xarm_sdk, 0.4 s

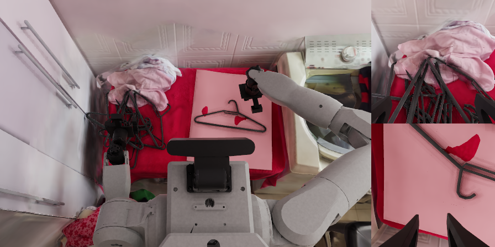R 560 -233 154, 8 -12 -99, -13 98 -13, 31. L 461 334 160, 92 1 -39, 1 -100 0, 89. Camera -14 39 1339, 35 2 -94, 0 -100 -2
right.set_servo_cartesian([559.9, -232.7, 153.6, -172.4, 3.3, -171.9])
right.set_gripper_position(289)
left.set_servo_cartesian([461.5, 333.5, 159.6, 179.8, -67.3, 0.7])
left.set_gripper_position(843)

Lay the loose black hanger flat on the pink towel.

finish()
